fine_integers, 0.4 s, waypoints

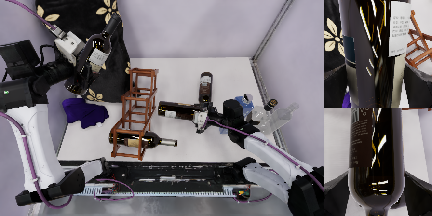R 257 -114 150, 43 82 -37, 77 -12 63, 75. L 293 283 426, 80 -48 -36, -58 -77 -27, 75. Camera -112 13 853, 49 3 -87, 1 -100 -3
25746,-11406,14951,-14973,-19428,-16399,7462,29338,28265,42636,22741,-10075,16880,7484

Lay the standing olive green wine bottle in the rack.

26257,-7276,15392,-14752,-19939,-16302,3390,29336,28259,42608,22752,-10063,16843,3427
